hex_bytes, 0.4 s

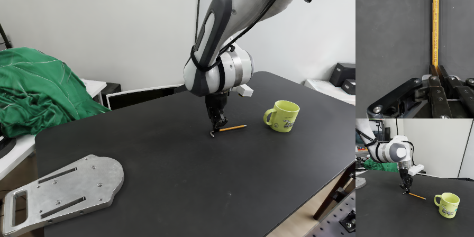R 156 459 615, 13 99 4, 27 0 -96, 7. Camera 479, 2 56 83, 100 -3 0

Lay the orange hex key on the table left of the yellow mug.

7FC7F97F58038147F5C0F
